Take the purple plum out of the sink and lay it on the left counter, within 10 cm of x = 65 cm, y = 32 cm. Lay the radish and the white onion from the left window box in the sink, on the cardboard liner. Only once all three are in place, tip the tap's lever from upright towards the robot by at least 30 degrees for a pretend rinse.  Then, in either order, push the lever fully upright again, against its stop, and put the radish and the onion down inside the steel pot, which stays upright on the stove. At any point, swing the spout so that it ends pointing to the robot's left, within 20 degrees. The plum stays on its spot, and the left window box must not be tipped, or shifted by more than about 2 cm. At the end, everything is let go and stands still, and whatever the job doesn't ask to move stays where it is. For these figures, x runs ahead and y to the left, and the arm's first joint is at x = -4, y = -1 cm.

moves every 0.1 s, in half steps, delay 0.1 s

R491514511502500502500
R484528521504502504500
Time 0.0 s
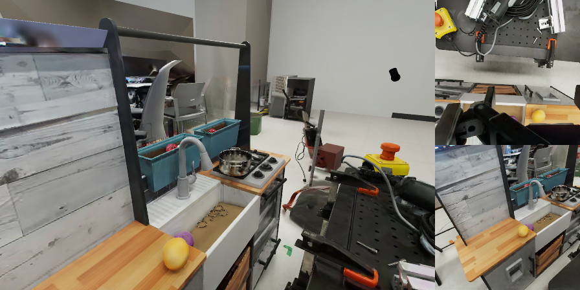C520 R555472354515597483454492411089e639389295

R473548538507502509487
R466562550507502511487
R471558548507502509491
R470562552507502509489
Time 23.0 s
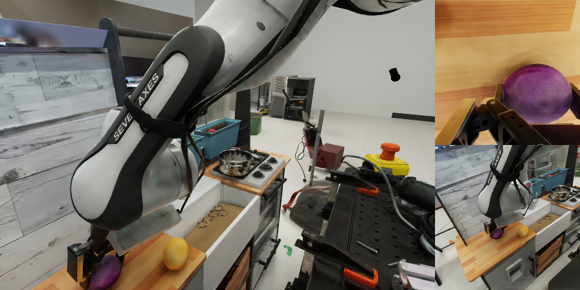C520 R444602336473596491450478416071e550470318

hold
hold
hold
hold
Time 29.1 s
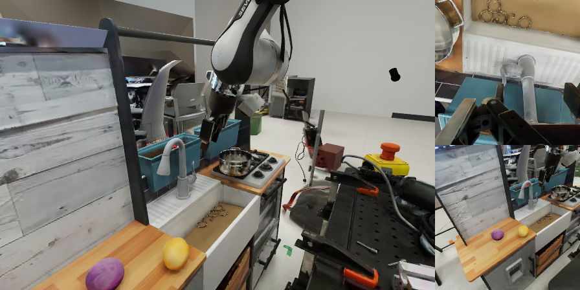C520 R496557415472595516463505407070e579425345

R478476551502490498500
R470480556502490498500
R455484567502490498500
R444488578504490496500
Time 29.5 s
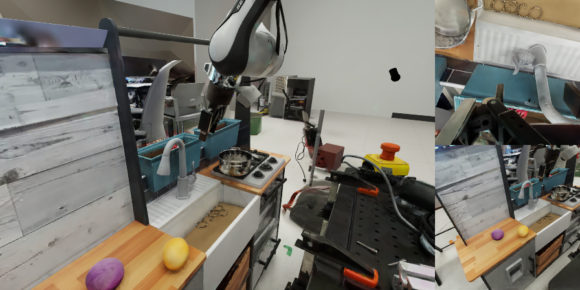C520 R493553422472594518465507407070e579427346

R447494572504490496500
R437500568506490498495
R429506561506490498495
R432508549504490498500
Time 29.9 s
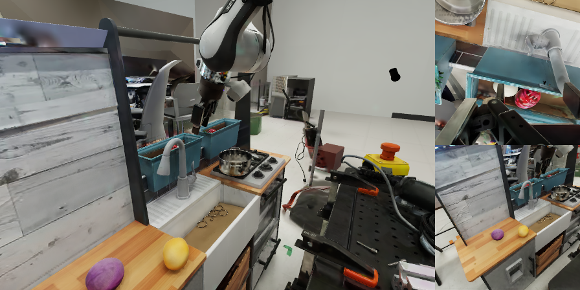C520 R486551430471594520467510406065e577433349

R439510542504492496500
R435510537504492496500
R427508537504494496500
R442506530504496498500
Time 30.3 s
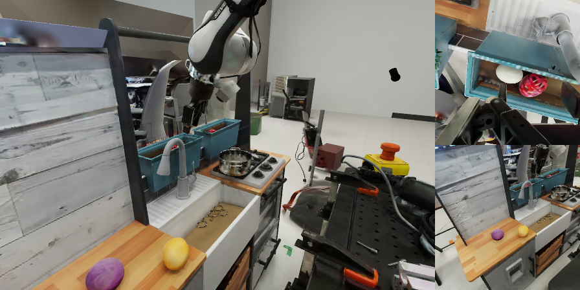C520 R478552434471593521470512405065e573440350

R440506526504496498500
R444508520504496498500
R447506518504496496500
R451506517
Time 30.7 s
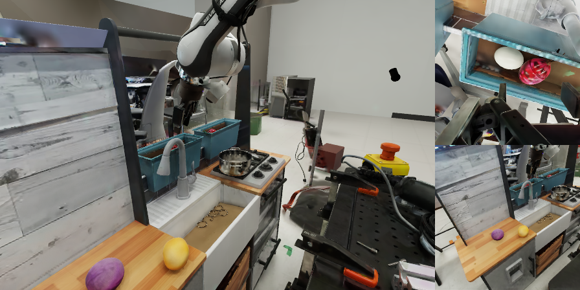C520 R471552436470593522472514405065e570446350

R457504515
R471504514
R475502512
R479502511502498498500
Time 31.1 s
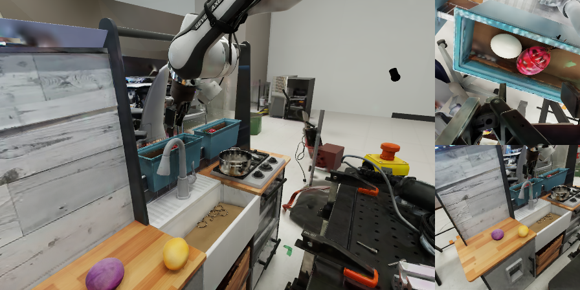C520 R466553436471593523473515405065e568452350

R477500506
R478502504
R478502502
R484502503
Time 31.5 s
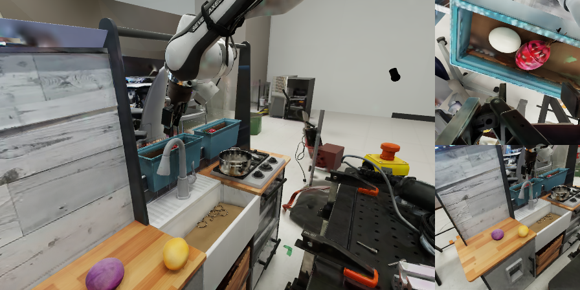C520 R463553436470592524473516405065e567454349

R488500505
R493500508
R497500510
R497500508
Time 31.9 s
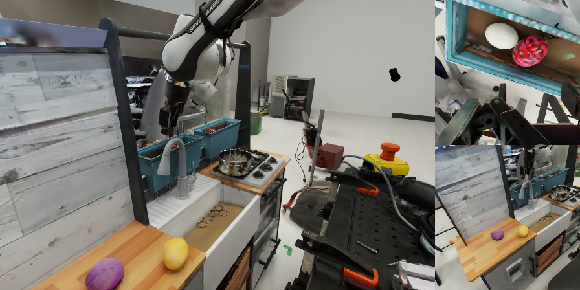C520 R462553436470592524473516405065e567456349

R497500508
R498500506
R496500504
hold
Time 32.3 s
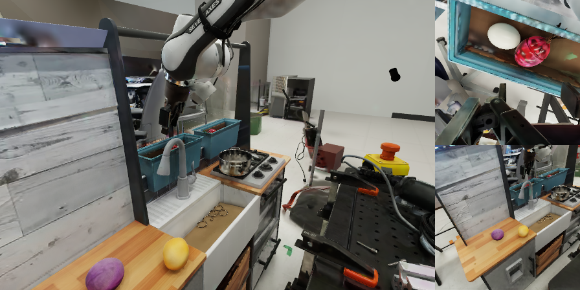C520 R462553437471593524473516405065e566457349

hold
hold
hold
hold
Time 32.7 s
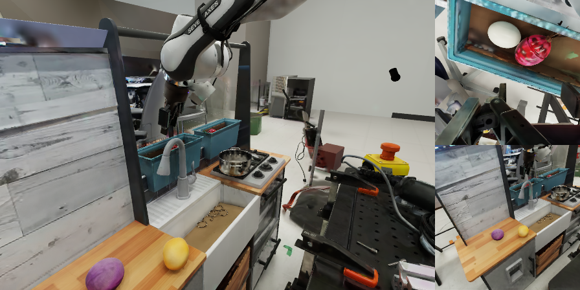C520 R461553437471593524474516405065e566458349

hold
R502510502502498500495
R502524504504496498495
R502546506504494498495
R499562508506492498500
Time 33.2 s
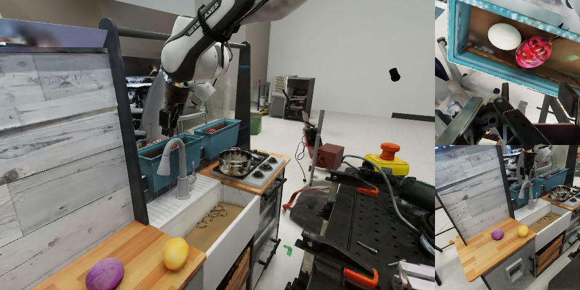C520 R462555437472593524474516405060e566459349

R497550508506492500500
R493548510506494502500
R491542511506494502500
R489534513508494505500
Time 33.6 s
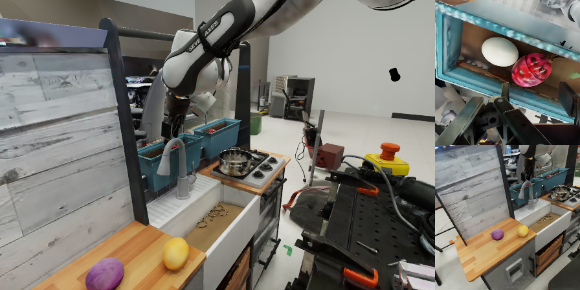C520 R463564436474594523475517405059e566466350

R491532513506496504500
R491528511506496504500
R491524511506496504500
R491516511506496504500
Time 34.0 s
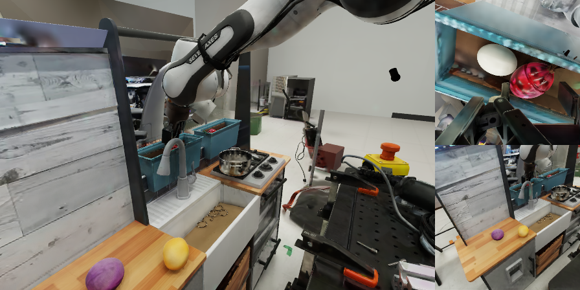C520 R463569436474594524476517405059e566470350

R491516511506496504500
R491514511506496504500
R493516512506496504500
R493516512506496504500
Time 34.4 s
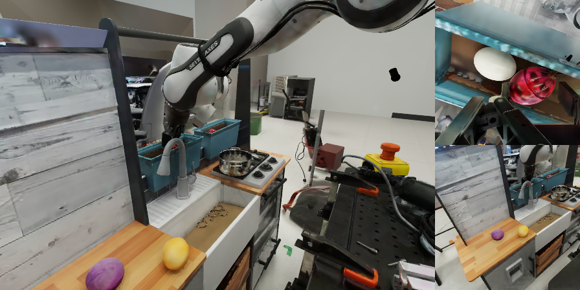C520 R462571436474593524476518405059e566474350

R493512512504496504500
R493506512504496504500
R495502510504496504500
R497500510
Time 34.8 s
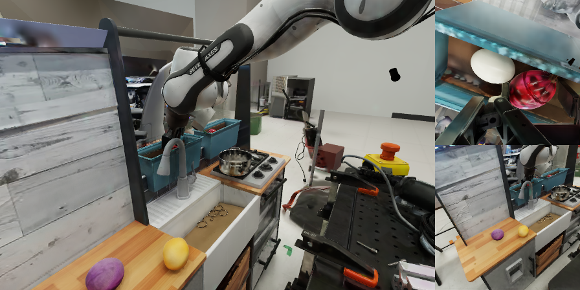C520 R462573437473593524476518405059e566476350

R497500510
R497500510
R499500510
R499500508
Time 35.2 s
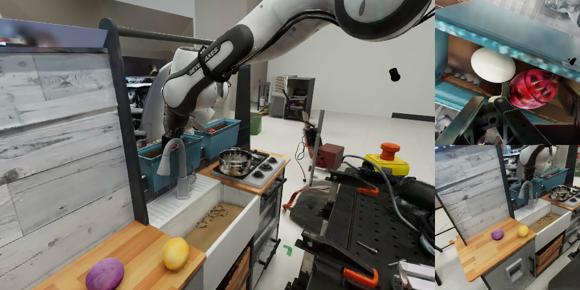C520 R462573437473593525477519404059e566476350

R500500504
hold
R498500496
R498500496
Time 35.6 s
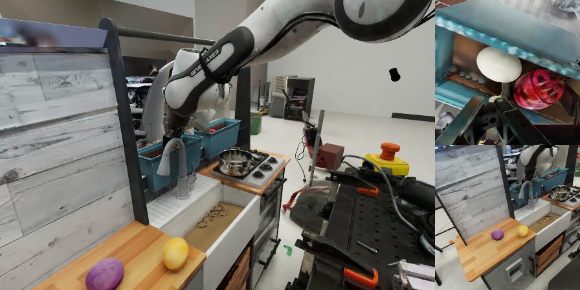C520 R462573438471592526478520405059e566477350

R498500496
hold
hold
hold
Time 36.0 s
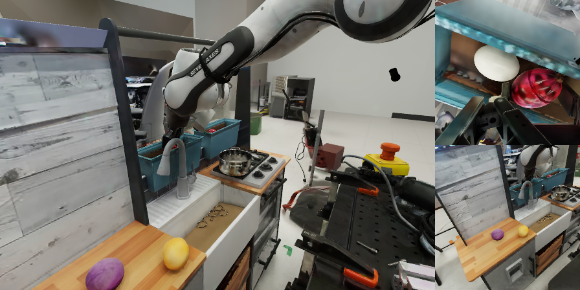C520 R461573438471592525477519404059e566477350

hold
R502500500500500500460
R502500500500500500460
R502500498500500500460
R502500498500500500460
